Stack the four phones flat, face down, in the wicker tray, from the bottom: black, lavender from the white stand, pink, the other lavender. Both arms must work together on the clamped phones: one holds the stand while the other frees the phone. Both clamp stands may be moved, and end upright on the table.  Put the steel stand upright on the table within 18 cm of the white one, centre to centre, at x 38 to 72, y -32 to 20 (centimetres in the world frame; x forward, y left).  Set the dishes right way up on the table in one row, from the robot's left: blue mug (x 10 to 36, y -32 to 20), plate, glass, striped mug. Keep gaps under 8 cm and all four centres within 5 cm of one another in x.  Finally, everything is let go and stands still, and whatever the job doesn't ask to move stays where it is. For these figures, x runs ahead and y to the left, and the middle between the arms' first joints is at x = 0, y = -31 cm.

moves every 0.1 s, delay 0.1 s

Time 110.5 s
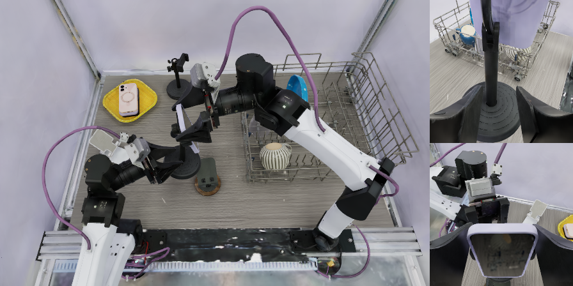C560 R476634341402510482481491598075 L474672341586500551551499414042

hold
L499503499499500503500
L497505499498500505500
L494505499497499508500
L493501499497499509500
L491496501498498510500
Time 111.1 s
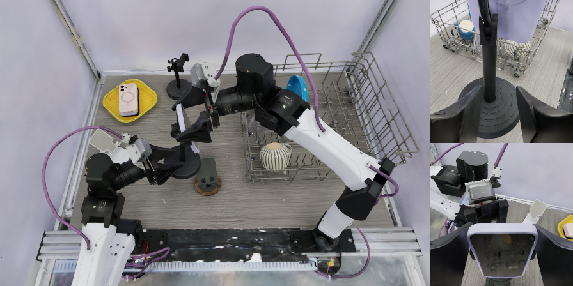C560 R476634341402510482481491598075 L473673340586503550551499414042

L490497503498497510500
L491498505498497509500
L493497507499496507500
L498497510500496505500
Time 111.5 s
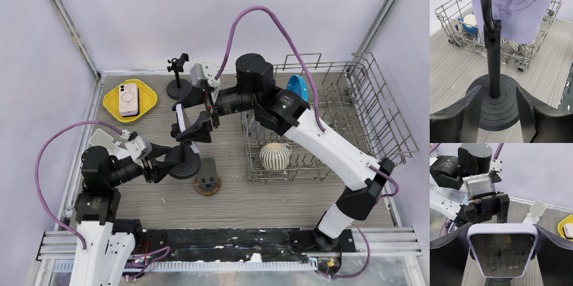C560 R476634341402510482481491598075 L472671341585510552552502414042

L502496512500496503500
L507497513501496502500
L510495514502497502500
L511493516503497501500
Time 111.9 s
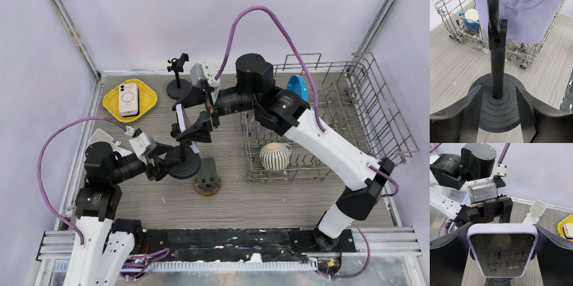C560 R476634341402510482481491598075 L473673343584514552553502415042

L511493517502496500500
L511494516502496500500
L511494514502497499500
L509495511502498499500
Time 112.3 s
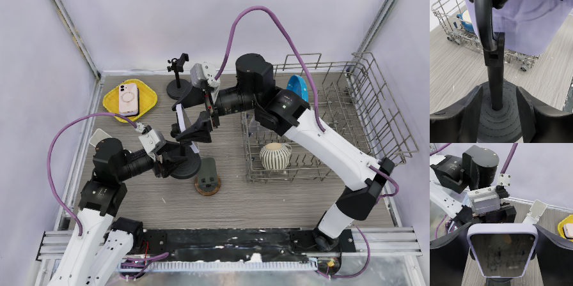C560 R476634341402510482481491598075 L478673345584515551551504414042

L507496509501498499500
L504497507
L502497506
L500497505
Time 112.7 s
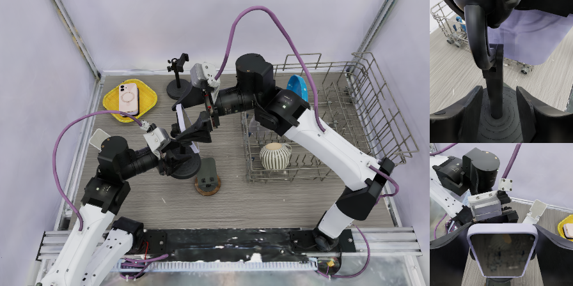C560 R476634341402510482481491598075 L480673346584515551551504414042

L500497505
L500497504
L501497504
L501498504
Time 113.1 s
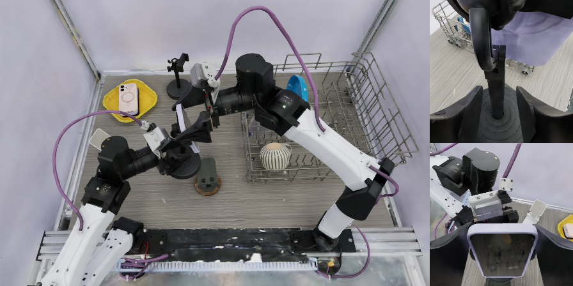C560 R476634341402510482481491598075 L480673347584515552552504415042

L501498502
L500498501
L500497500
L500498499
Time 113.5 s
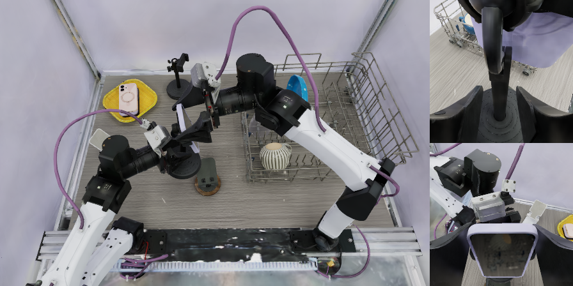C560 R476634341402510482481491598075 L480673348584514553553504415042

hold
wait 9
L500499500500500500460
L500499500500500500460
L500499500500500500471
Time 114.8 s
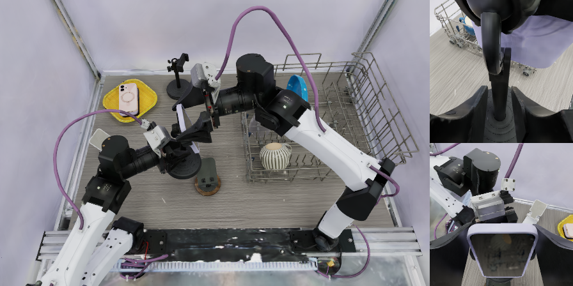C560 R476634341402510482481491598075 L480673347584514553553504415023

L499499501500500500485
L499499501500500500484
L499499501500500500484
R500500500500500500514
R500500500500500500506
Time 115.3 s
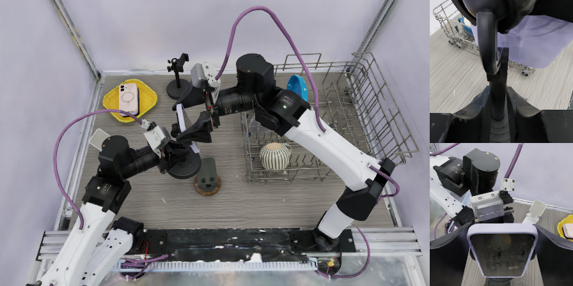C560 R476634341402510482481491598075 L480673347584514553553504415017

R500500500500500500506
R500508500498500497500 L500494502503500499490
R496521503495500493500 L501485502508500498490
R493528506493501491500 L501481502510501497490
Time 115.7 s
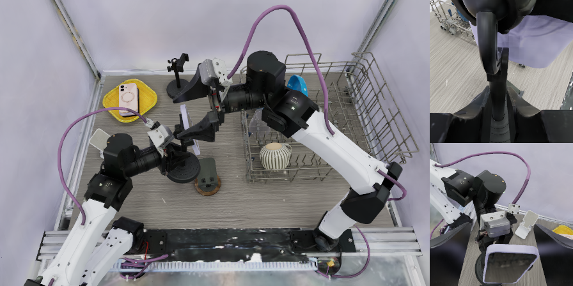C560 R478626339402503482482483597081 L480678347583522551553497415017

R493527507493501491500 L501481502509501497490
R493529507495503492500 L498492498507503502490
R496526507498505494500 L494505494505506508490
R499527503500507495500 L488513491504508513490
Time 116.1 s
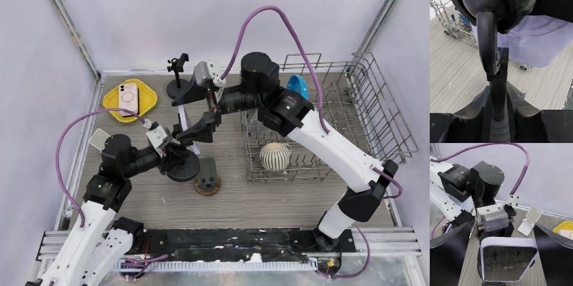C560 R476631340402507482481487597081 L479677348583520552553501415017

R501531502500509495500 L484518487502509517490
R505528499502510496500 L482517486501509518490
R507523497503510497500 L482513486502510518490
R508518496504510499500 L482517486500510519490
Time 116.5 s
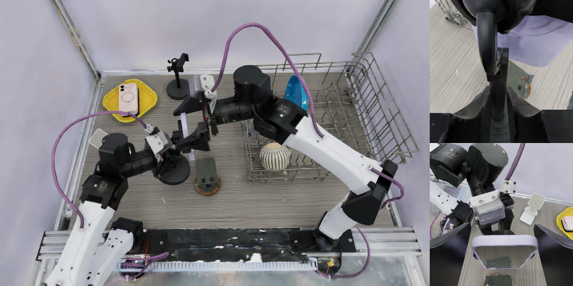C560 R475642340402514488487491599081 L474681346581531550550510414017

R508513497505510501500 L481523484497510520490
R508514498505511501500 L480526482495510521490
R507515499505512502500 L479527482494510522490
R506517498504512501500 L477527482493510523490
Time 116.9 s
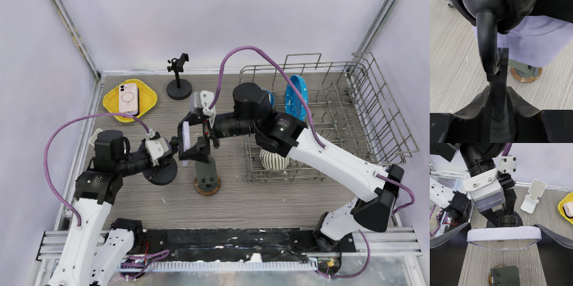C560 R477651338402519496494491599081 L467684345576544548542522412017

R506519498503513501500 L475527482493509525490
R506520498502513501500 L473525483493508526490
R507523498501513500500 L472524484493506526490
R507523496499512500500 L473523484492506526490
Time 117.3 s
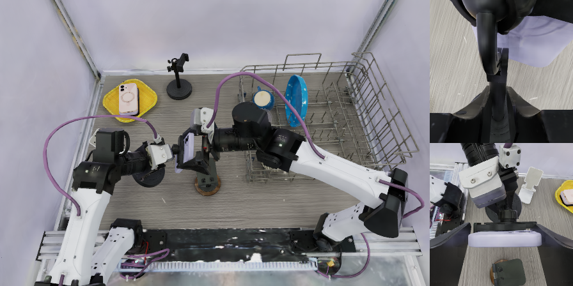C560 R478660336403522505503488599081 L461690344567561542530530409017

R507523494497512500500 L474521484492505526490
R507521492497509500500 L481517485491505521490
R506519490496506500500 L486514486491504517490
R505510492497504501500 L491510488492502511490
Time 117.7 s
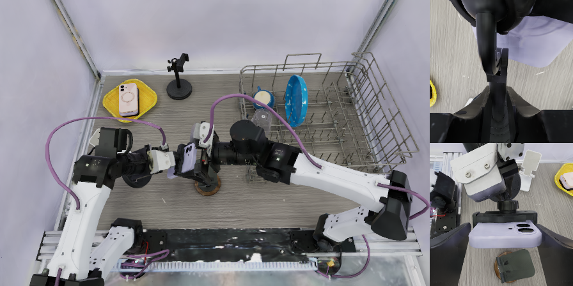C560 R479671334405527515512489599081 L455694342554576538517534408017

R504502495498502502500 L493507489493501507490
R504498496498501502500 L495505489494500504490
R504496496499501503500 L496505489493500502490
R504496495 L497505489493500502490
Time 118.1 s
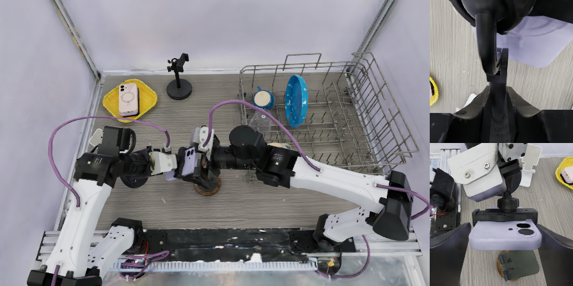C560 R479672334405527516514490599081 L454694342551578537514535407017

R504496495 L497506489493500502490
R503496496 L498505490494500501490
R501495498 L499505492495500501490
R500494500 L499504495496500500490
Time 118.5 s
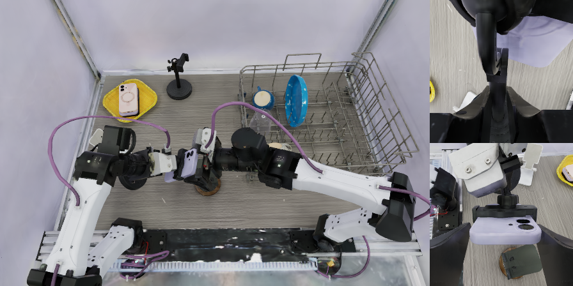C560 R480673332405527516514491599081 L453695341550580534514532406017

R499495501 L500503496
R499496501 L500502497
R499497501
hold
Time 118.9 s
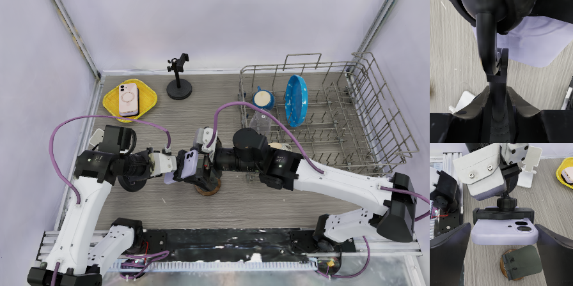C560 R480671332405525516515491599081 L453696340549581532514529405017

hold
hold
R500502501
hold
L502499500
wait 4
R497503503
R494505505
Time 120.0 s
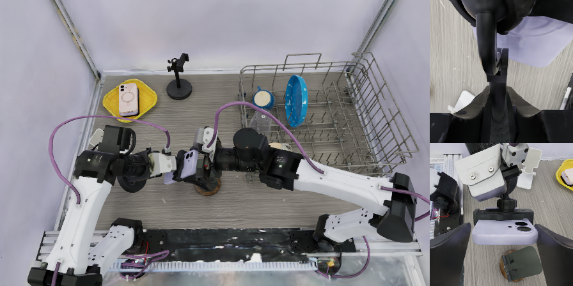C560 R480671332404524516514491599081 L453696340549581532514529405017

R495506505
R495506505
R497504504500500499460
R498502503500500500460
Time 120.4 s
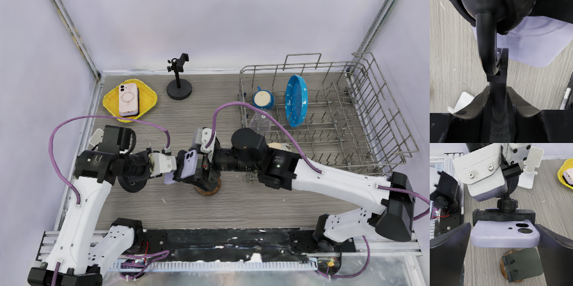C560 R479672332404525516514492599078 L453696339550581532514529405017

R498502503500500500460
R498502503500500500460
R497502502500500500460
R507504498492501500490
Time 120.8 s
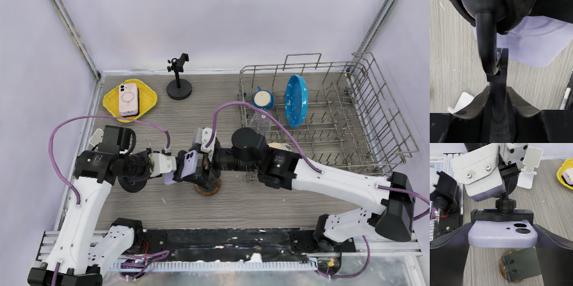C560 R479672333404525516514492599076 L453696339550581531513529405017

R516506494484501501490
R530509491475503502490
R544511487468505502490
R555511484463506501490 L497500503
R559509481461506501490 L491502505502497505490
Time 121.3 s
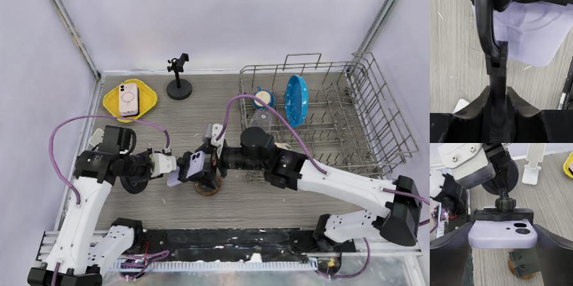C560 R487675333404523515518510598076 L458694338558576528512526404017

R560501479460506501490 L483505507503494509490
R561495477460505501490 L476509508502492514490
R562490475463504501490 L468515510501489518490
R564490474466503500490 L459521511499485522490
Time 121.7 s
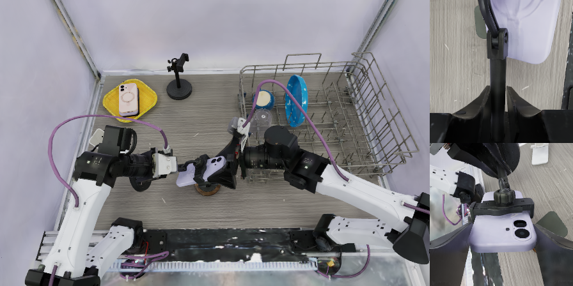C560 R498675332404524514522534591076 L465689337570567525507528404017

R564489473473502499490 L453528510498483525490
R564490471479500499490 L448532510496481528490
R500500500500500500490 L442537511496479531490
R500500500 L448533509496481528490
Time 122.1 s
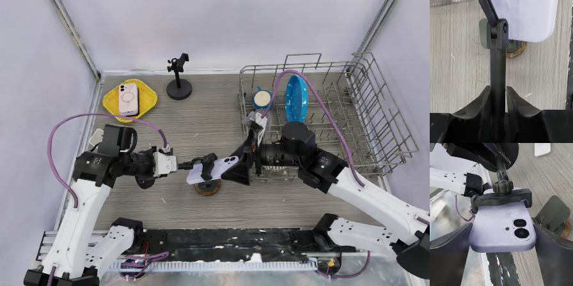C560 R510671332404522514523549584076 L468686337575561524506530405017

R482506503503502499490 L439539511496478533490
R485506504 L442539508494480531490
R496501500 L457530504495485523490
R504497499 L465525504495488518490
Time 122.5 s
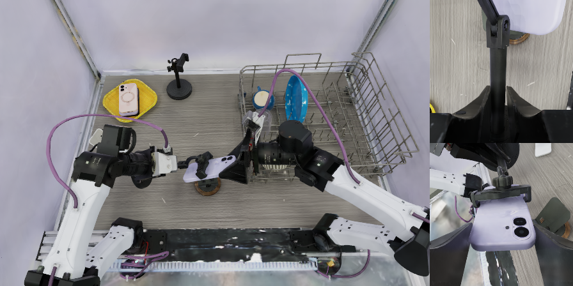C560 R504674333404523514524546586076 L462689339566569529509531405017

R505497499 L466525504495488518490
R505497499 L466525503495488518490
R515498493497501499490 L467525503495488518490
R525500487493499499490 L467525503495488518490
R539498481490498499490 L466525503495488518490
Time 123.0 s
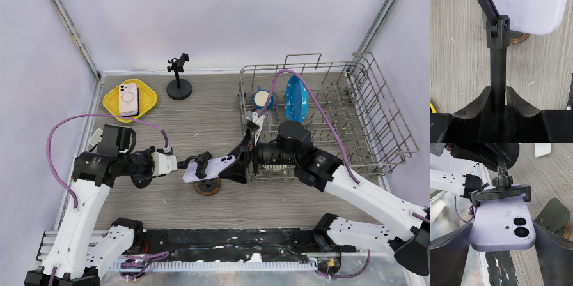C560 R504674333404523514524546586076 L462689339566570529509531405017

R553497476487498499490 L466525504495488518490
R561495473486498498490 L461528504495486520490
R563495471485498498490 L455532505494484524490
R555493470488496499490 L457531504494485523490
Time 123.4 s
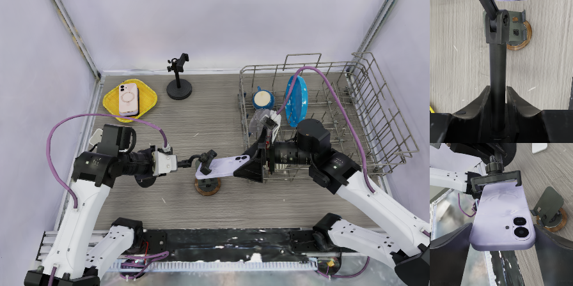C560 R517672333404523517527551581076 L462689340565569531510533406017

R541492473492494501490 L476524496493493514490
R530490483496496501490 L487519493493497508490
R525484491500498502490 L493514493495499505490
R515484492502498501490 L498507496497500502490
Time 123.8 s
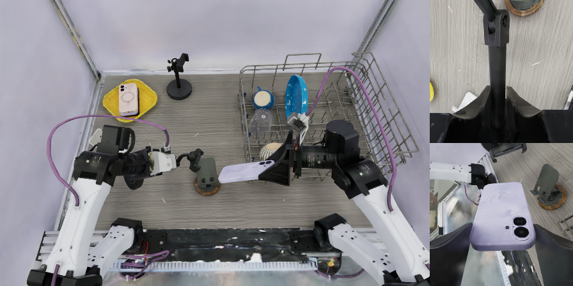C560 R531671329405524518529558576076 L453694340550580534515531406017

R507486490502496501490 L501502499
R501490488502495501490 L503499500
R500492488501495501490 L503499500
R500491490501496502490 L503499500
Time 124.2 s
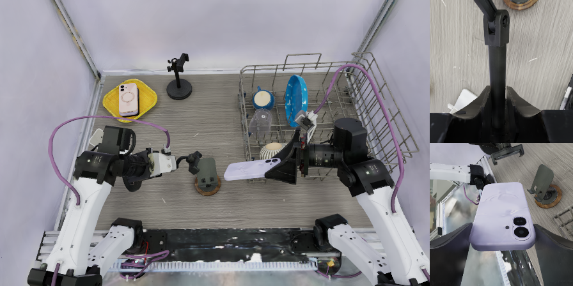C560 R534669330405524519530557577076 L452696340548581533515529406017

R500491491501497502490 L503499500
R500491493501497502490 L503499500
R500493495 L503499500
R500496497 L503499500
